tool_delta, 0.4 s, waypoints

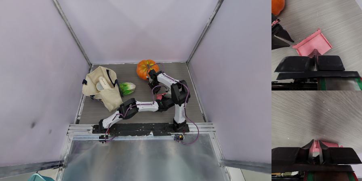R 164 911 498, -4 100 6, 89 0 45, 19. L 250 907 422, 32 53 79, 93 0 -38, 0. Camera 951, -2 87 50, 100 3 0

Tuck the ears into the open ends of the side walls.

R487564494499499519501 L497501498500498502500
